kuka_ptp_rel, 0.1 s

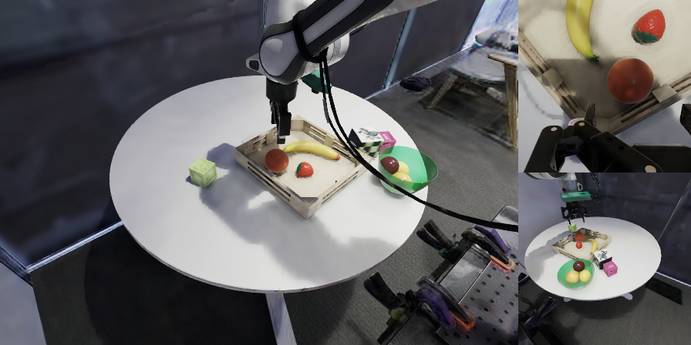R joints 8 38 -4 -94 4 134 -56, 686 65 137, 1 0 -100, -87 50 -1, 88. Camera 220 495 607, 56 -44 -70, -61 -79 1

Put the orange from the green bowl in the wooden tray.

; hold
